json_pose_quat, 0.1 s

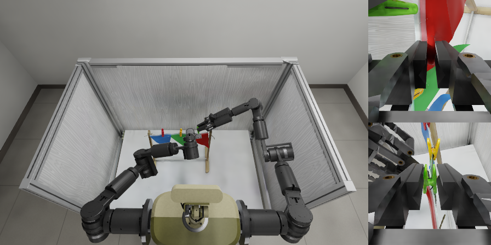R 537 -47 505, -9 82 -57, 98 -4 -21, 15. L 505 -3 450, 52 -6 -85, -85 -15 -50, 8. Camera -124 26 1543, 56 2 -83, 1 -100 -1
{"right": {"position": [0.537, -0.047, 0.505], "rotation": [0.383, -0.672, -0.577, -0.263], "gripper": 0.015}, "left": {"position": [0.505, -0.003, 0.450], "rotation": [0.152, -0.725, 0.634, -0.223], "gripper": 0.008}}

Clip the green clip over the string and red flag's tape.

{"right": {"position": [0.538, -0.047, 0.504], "rotation": [0.380, -0.674, -0.576, -0.264], "gripper": 0.014}, "left": {"gripper": 0.000}}
